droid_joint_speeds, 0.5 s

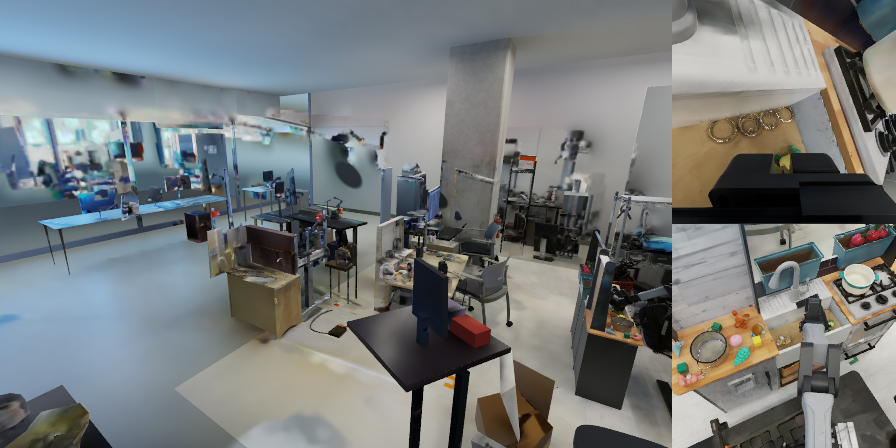R joints -27 190 147 -3 21 -28, 528 -353 98, 43 -61 -67, -26 -79 55, 0. Camera 1027 2990 1475, 56 -79 -25, -81 -58 0

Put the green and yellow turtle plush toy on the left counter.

[0.19, -0.01, -0.03, -0.16, 0.34, 0.10, 1.00]
